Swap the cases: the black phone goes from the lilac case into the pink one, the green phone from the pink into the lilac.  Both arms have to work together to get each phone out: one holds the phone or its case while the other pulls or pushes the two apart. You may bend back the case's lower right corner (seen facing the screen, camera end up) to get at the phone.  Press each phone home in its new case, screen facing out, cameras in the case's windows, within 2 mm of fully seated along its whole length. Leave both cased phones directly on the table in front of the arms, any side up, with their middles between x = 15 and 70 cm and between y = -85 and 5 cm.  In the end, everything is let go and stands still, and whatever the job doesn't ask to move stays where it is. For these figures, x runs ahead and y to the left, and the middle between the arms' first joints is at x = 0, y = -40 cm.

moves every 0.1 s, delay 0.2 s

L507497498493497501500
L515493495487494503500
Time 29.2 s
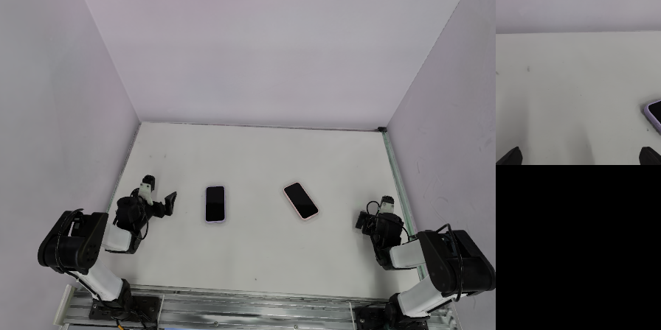C555 R618741361528556578405504531095 L425728380531535588595490470095

L527491492483491504500
L536489492482489504500
L526502492481488504500
L522515487478486504500
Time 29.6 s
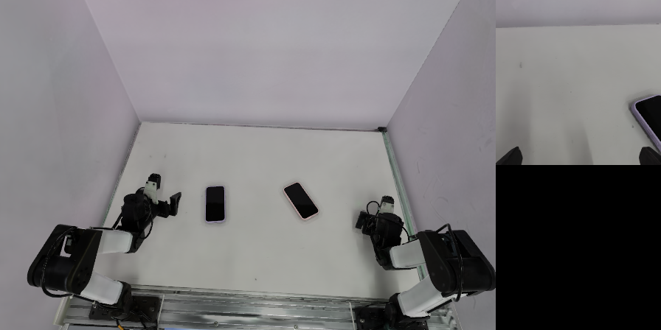C555 R618741361528556578405504531095 L430725378530542586595491471095

L521516486479485505500
L529509486482485504500
L524502491488488503500
L521505492488487503500
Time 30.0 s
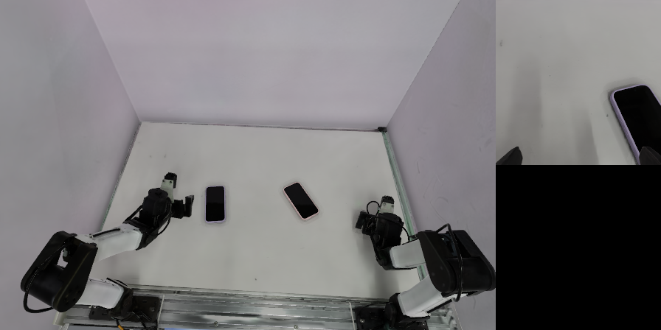C555 R618741361528556578405504531095 L443726374522558578597491479095

L521511490486486505500
L529510489485487505500
L527506491489490504500
L519506491489488504500
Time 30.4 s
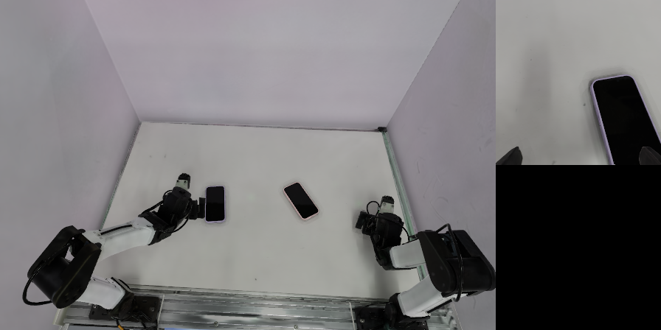C555 R618741361528556578405504531095 L454727371515568572599492486095

L512508492488487504500
L514507493489488504500
L515506493490491504500
L508505494492492504500
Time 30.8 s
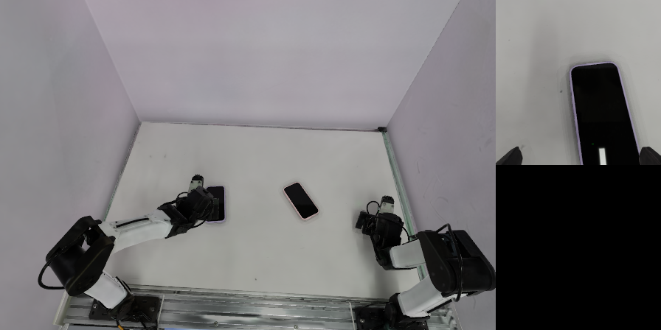C555 R618741361528556578405504531095 L462729368509576564600494494095

L504505495492492504500
L503505497493492504500
L504504497493493504500
L505504497493493504500
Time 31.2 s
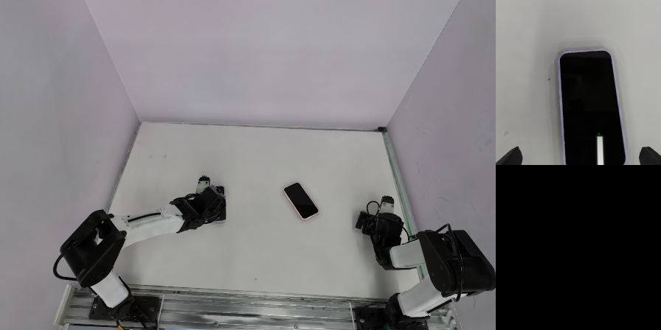C555 R618741361528556578405504531095 L466731366504582557600496499095

L505505497493494504500
L505505497492494504500
L503504497494495503500
L502502497496497502500
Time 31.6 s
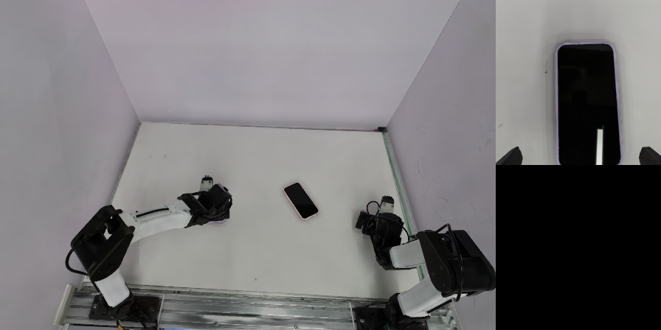C555 R618741361528556578405504531095 L468732366499585552600498504095

L500500496497498502500
L501500497
L502499498
L504498499
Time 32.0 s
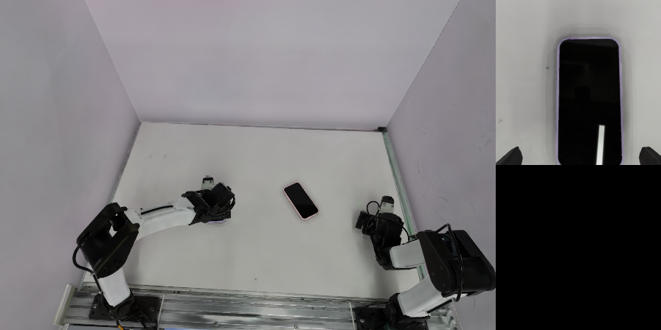C555 R618741361528556578405504531095 L468733365496587550600500507095

L504498500
L502500499
hold
L498502499
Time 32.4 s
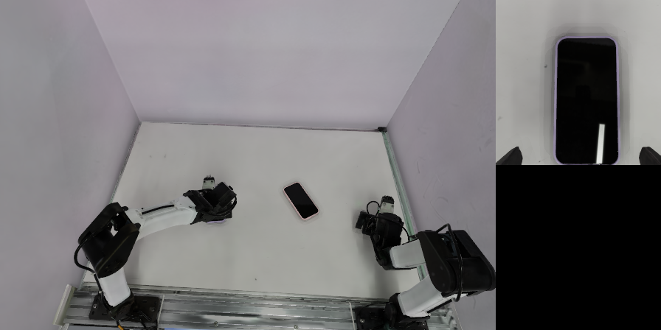C555 R618741361528556578405504531095 L469732365496587549600501507095

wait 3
L500501509
L501501518
L502504527501501500500
L503506533
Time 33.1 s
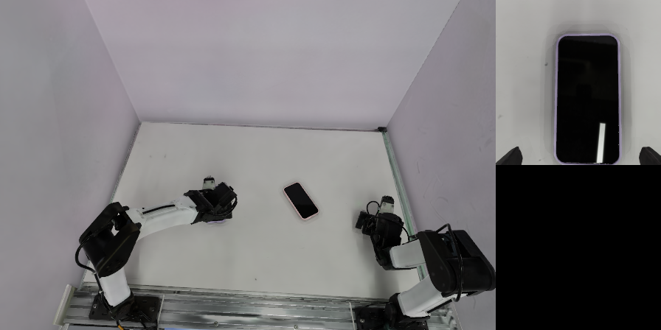C555 R618741361528556578405504531095 L469733365495588548600502508095

L500512530
L501515525501503498500
L503515518501504498500
L504513514502503498500
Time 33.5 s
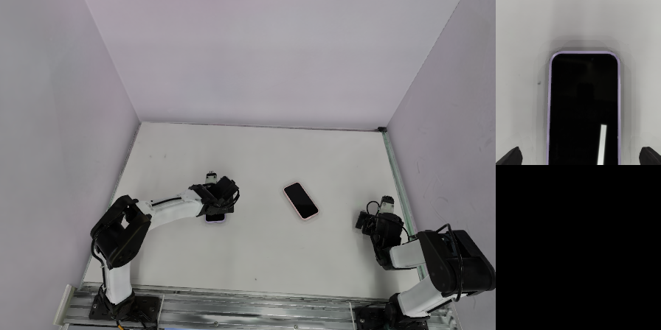C555 R618741361528556578405504531095 L470737372493588547600503509095

L503511511502503498500
L502510509502502498500
L500509508502502498500
L498508506
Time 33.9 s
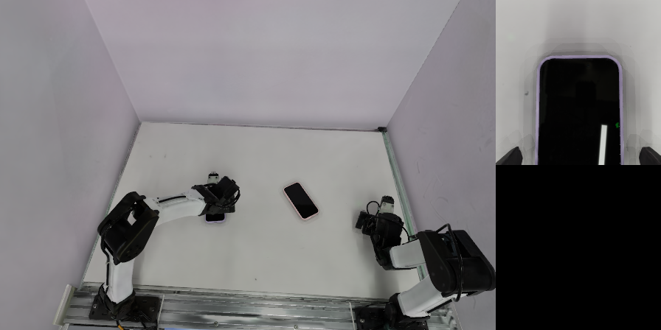C555 R618741361528556578405504531095 L471741374494588547600503507095

L497510504
L495513503
L494514502
L494513501
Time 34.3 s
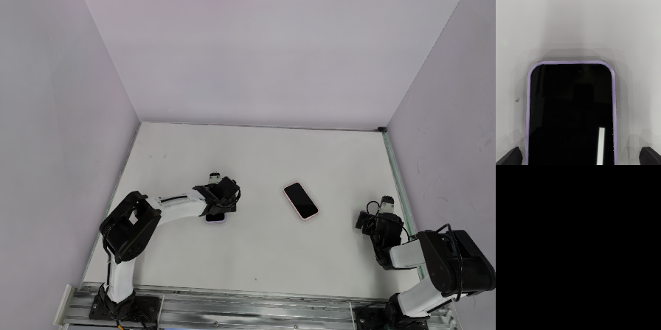C555 R618741361528556578405504531095 L472742375496587549600501506095

L494509501
L495506502
L495505502
L494505502
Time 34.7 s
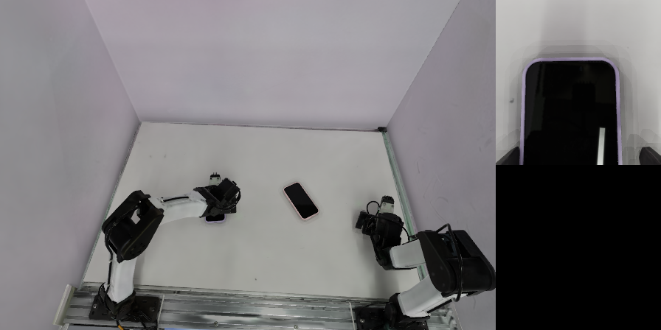C555 R618741361528556578405504531095 L472744375496587549600501506095

L494505501
L494505501
L497503501
hold
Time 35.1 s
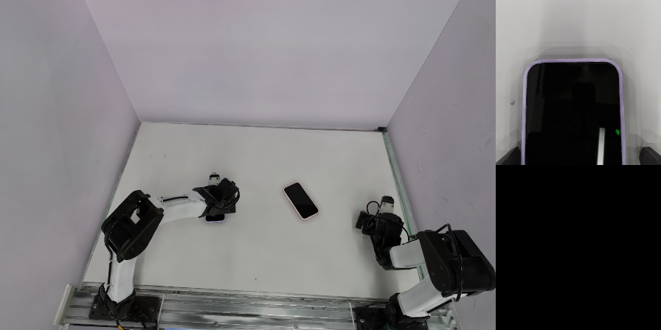C555 R618741361528556578405504531095 L471745376496587549600501506095

hold
hold
hold
hold
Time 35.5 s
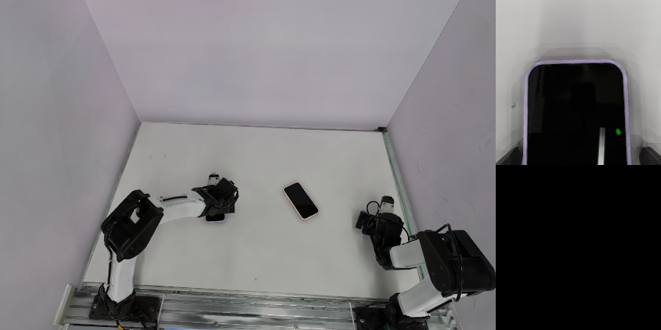C555 R618741361528556578405504531095 L471745376497587549600501505095

L499500499499499500460
L499500499499499500460
L499500499500499500460
L500500499500500500460
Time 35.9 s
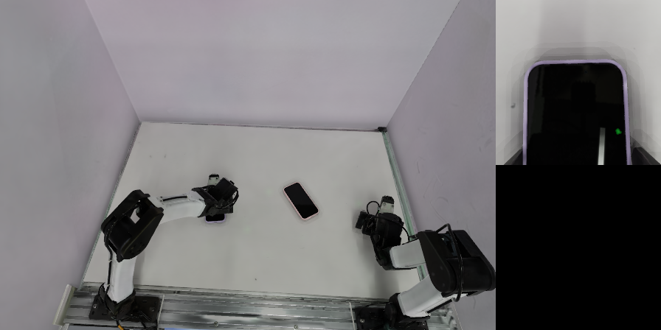C555 R618741361528556578405504531095 L471745376497587549600501505079

L500500499500500500460
L500500499500500500460
L500491499
L500483500
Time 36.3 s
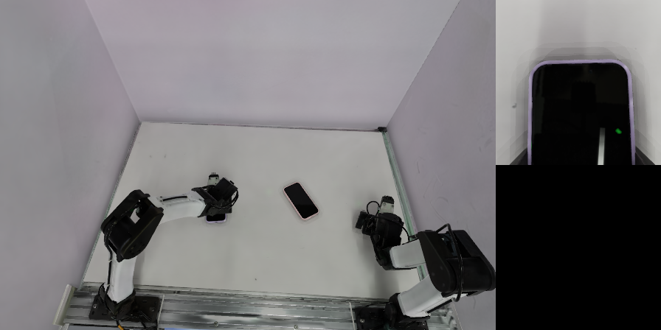C555 R618741361528556578405504531095 L471745376497587549600501505075

L509475499
L517466499
L532467499
L546471502502500498490
L548479501503500498490
L544497499
